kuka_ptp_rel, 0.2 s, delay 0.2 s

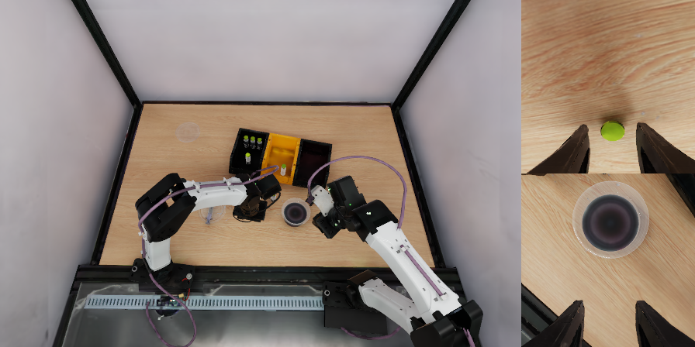R joints 31 59 51 -59 -7 -17, 187 -167 158, 27 31 -91, 76 -65 1, 36. L joints -49 108 67 -46 -3 -46, 225 47 22, 8 -1 -100, -7 -100 1, 30. Camera -133 -22 968, 49 5 -87, 11 -99 0

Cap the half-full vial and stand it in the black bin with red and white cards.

R: GRIP(36.0)
L: GRIP(29.5)
